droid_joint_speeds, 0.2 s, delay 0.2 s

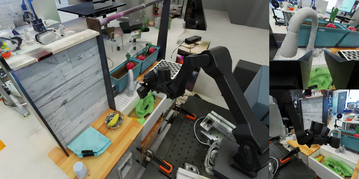R joints -24 142 65 56 -10 -16, 526 -200 148, 91 -21 -35, -15 -97 19, 26. Camera 164 368 676, 45 -61 -65, -80 -59 0

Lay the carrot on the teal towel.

[0.00, 0.65, 0.65, 0.30, 0.03, -0.08, 0.87]
